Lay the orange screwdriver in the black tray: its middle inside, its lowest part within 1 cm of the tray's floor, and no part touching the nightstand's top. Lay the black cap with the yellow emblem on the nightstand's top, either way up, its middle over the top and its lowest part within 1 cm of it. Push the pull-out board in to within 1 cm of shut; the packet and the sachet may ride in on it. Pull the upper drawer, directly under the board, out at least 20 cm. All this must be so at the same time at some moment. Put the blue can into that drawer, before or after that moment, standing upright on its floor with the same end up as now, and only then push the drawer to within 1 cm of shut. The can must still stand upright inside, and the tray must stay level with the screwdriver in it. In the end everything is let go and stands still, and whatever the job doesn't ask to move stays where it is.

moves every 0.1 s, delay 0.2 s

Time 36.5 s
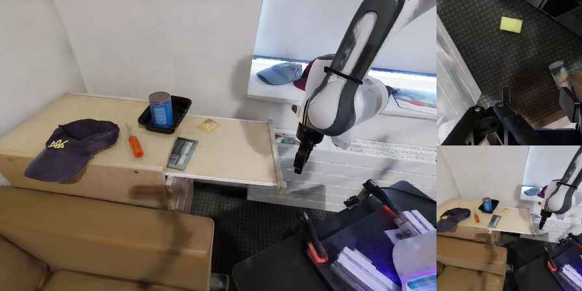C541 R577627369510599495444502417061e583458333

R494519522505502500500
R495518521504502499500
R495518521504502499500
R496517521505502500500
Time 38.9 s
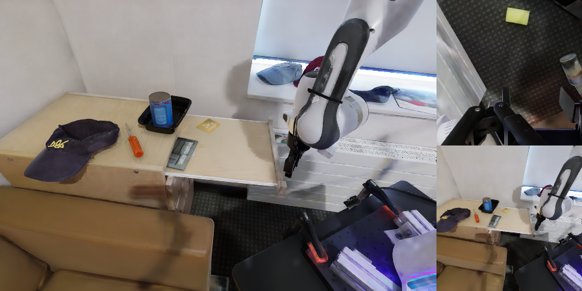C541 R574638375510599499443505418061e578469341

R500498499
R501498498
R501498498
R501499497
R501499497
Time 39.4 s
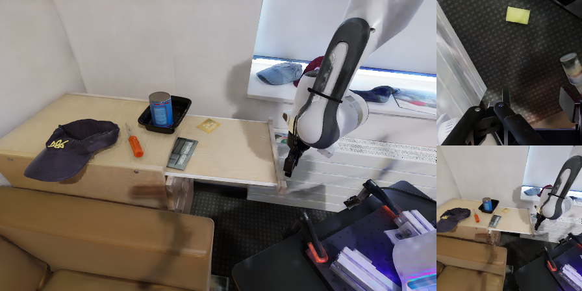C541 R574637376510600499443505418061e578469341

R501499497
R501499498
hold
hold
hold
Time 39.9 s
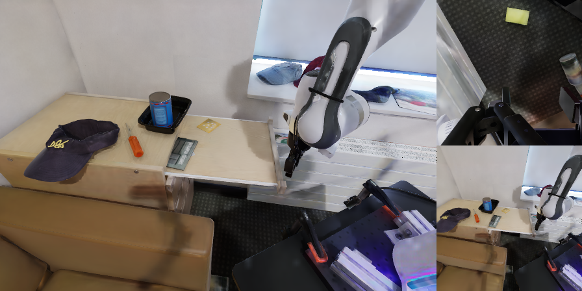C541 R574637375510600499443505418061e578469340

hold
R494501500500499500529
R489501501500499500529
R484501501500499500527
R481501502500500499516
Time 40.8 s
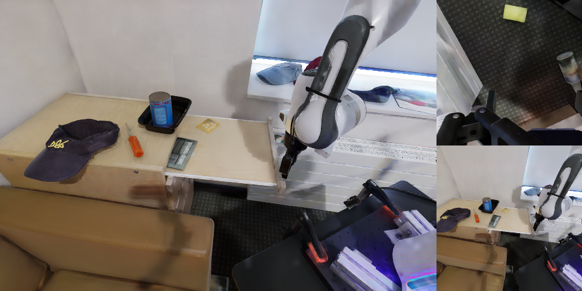C541 R569637374509600499444504417089e576468339

R449504502505502505500
R446504502506503506500
R441505501506502507500
R439507501506502507500
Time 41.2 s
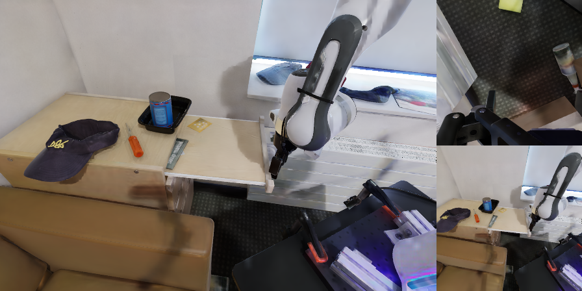C541 R560636373506600501444504417089e573468338

R441508501506502507500
R440510502506503507500
R439511501507503508500
R441512501506503508500
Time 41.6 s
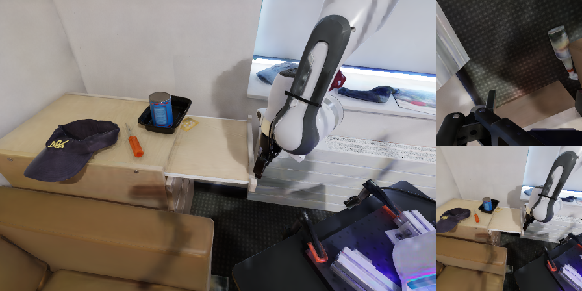C541 R544635372500600505444505417089e567469335

R439513501507503508500
R439513501507503508500
R442513501507502508500
R441513500507502509500
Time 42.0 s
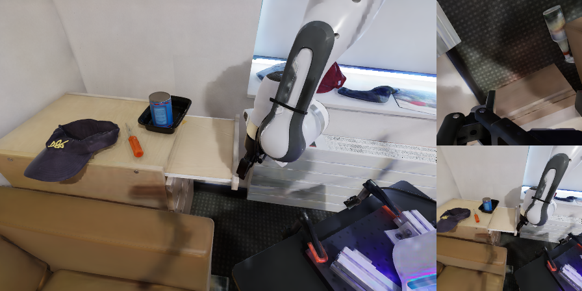C541 R530635371494599510444505418089e561471332

R440513500507502509500
R446513501507503509500
R444512501507503509500
R442512501507503510500
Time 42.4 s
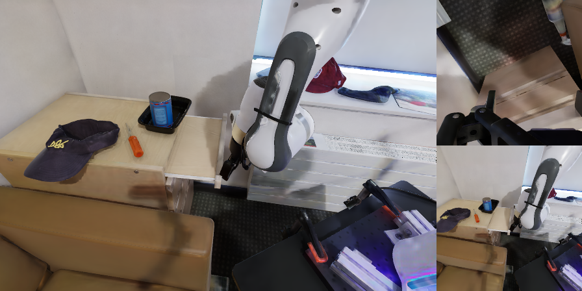C541 R518635370488598515444505418089e556474330

R445512501507502509500
R443512500507502510500
R441513500508502510500
R445513500507502510500
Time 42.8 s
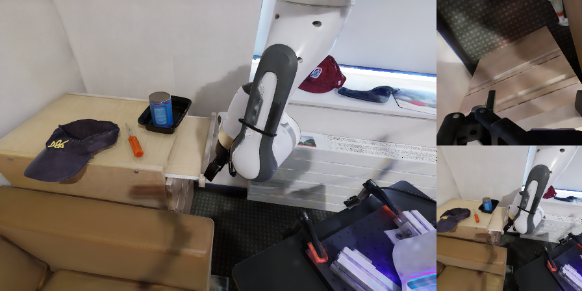C541 R505636369481596520443505418089e550478327

R448513500507502509500
R452512500506502508500
R463512502505502506500
R470511503504502505500
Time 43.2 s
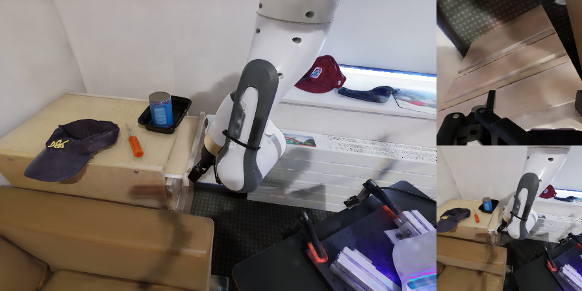C541 R491636368473593525442505418089e544482324

R474510504504502504500
R476510505503502503500
R476510505503503502500
R476509505503502502500
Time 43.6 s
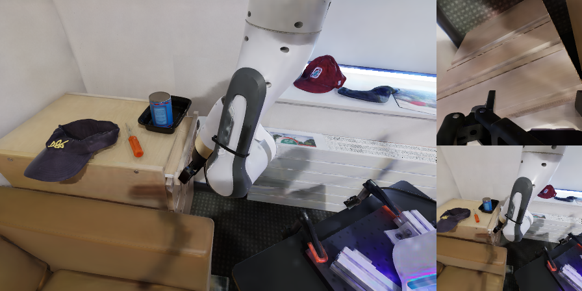C541 R486636367471592526442504418089e542485322

R477509505502502501500
R479509505502502501500
R481510505
R482509505502502501500
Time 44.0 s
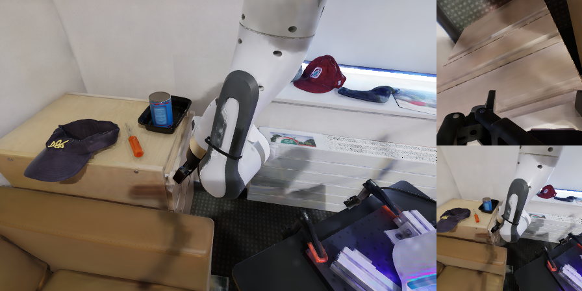C541 R482636368470592526442504418089e541486321

R482510505502502501500
R485509505502502500500
R487509505502502500500
R489509504502502501500
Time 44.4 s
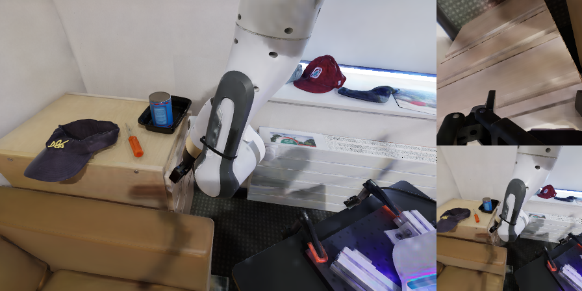C541 R479637368469592526442504418089e540487321

R488509504502502501500
R488509504502503501500
R488509504502503501500
R488508504
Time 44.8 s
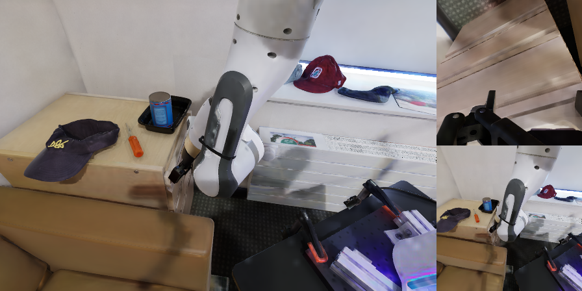C541 R479637368470592527442505419089e539487320

R488507503
R488506503
R497507498
R506507493
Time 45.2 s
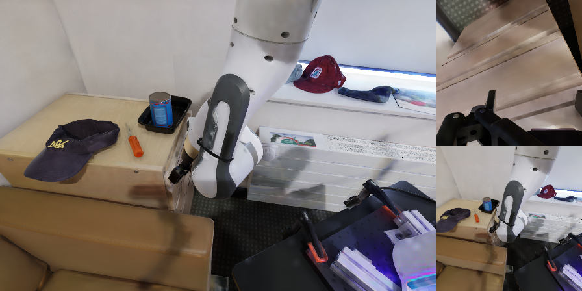C541 R479638368471592527441505419089e539488319

R508514487
R510521481
R509529477
R508532477
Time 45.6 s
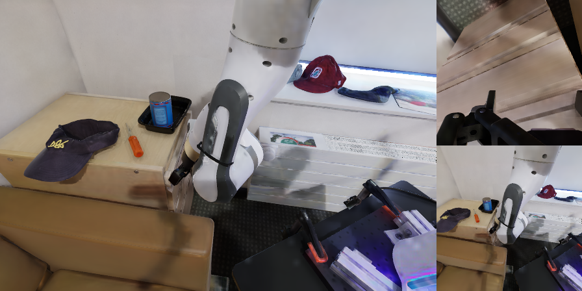C541 R479639367470591528441505420089e538489319

R507527483
R500521490
R495517496
R495512500
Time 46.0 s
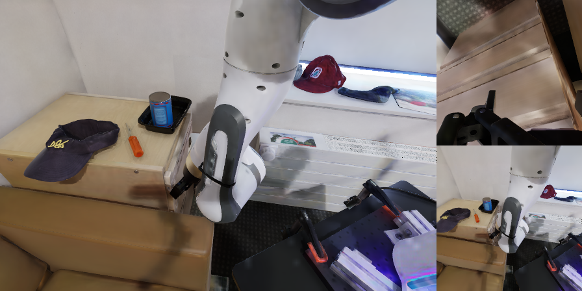C541 R481647360470591527441505419089e534495317

R494510502
R494509503
R495508503
R495508503
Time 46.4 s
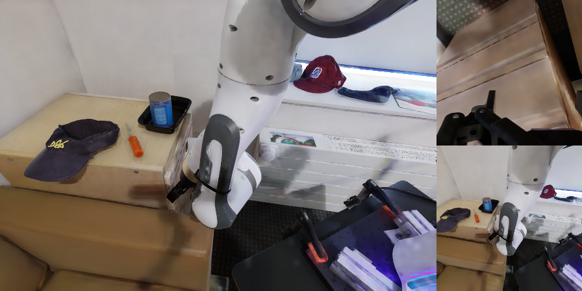C541 R477649360469591528441505420089e533498316

R496509502
R497509502
R498509502
R502509502
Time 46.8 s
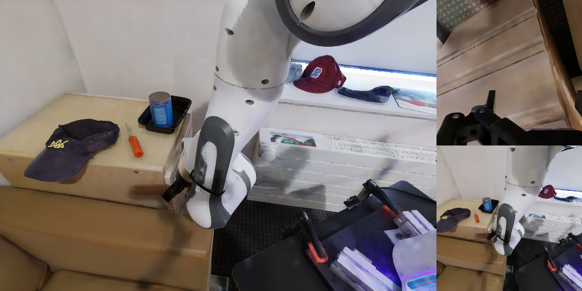C541 R474649360468590528441504420089e532500315

R504508502
R507507502
R508507502
R508506501
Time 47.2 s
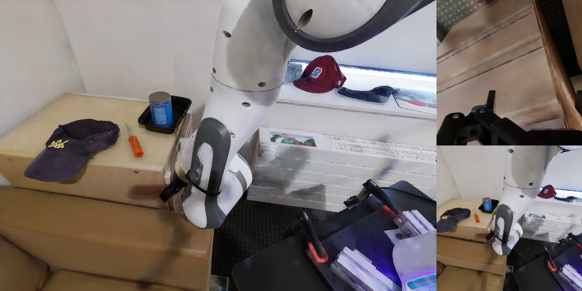C541 R472650361468590528441504420089e532501315

R508506501
R507505501
R505504501
R502502500
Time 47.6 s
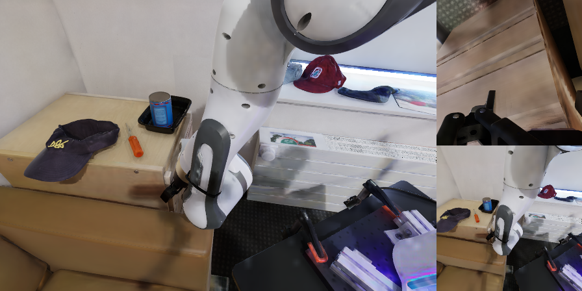C541 R474651361469591529440505420089e532501315

hold
hold
hold
R499499503
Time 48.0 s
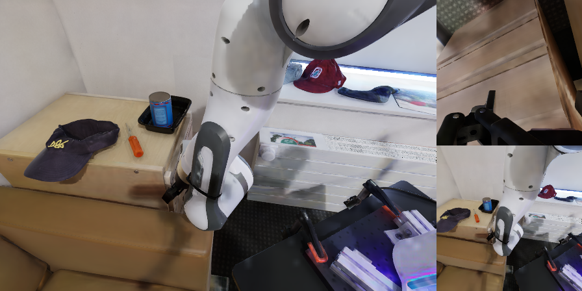C541 R474652361470591529440505420089e532502315

R499499505
R499499507
R499500508500499500500
R499500509
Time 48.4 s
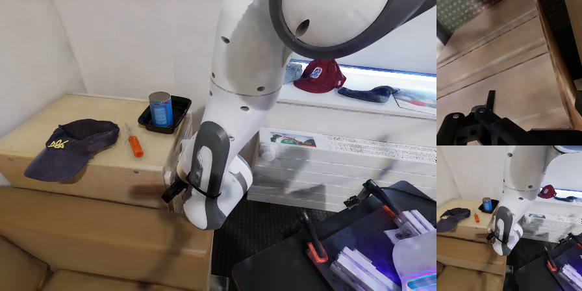C541 R474652362470591529440506420089e532502315

R499500509
R499501510
R500501510
R500501511
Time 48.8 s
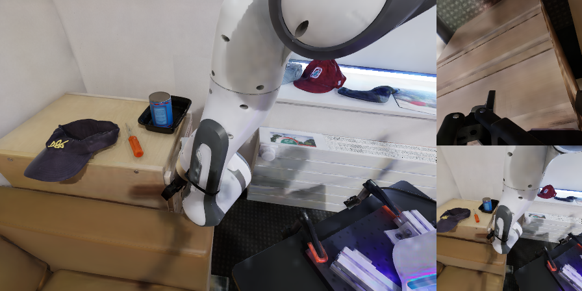C541 R474651364470591529439506421089e532502315

R500501513
R500500500500500500500
hold
hold
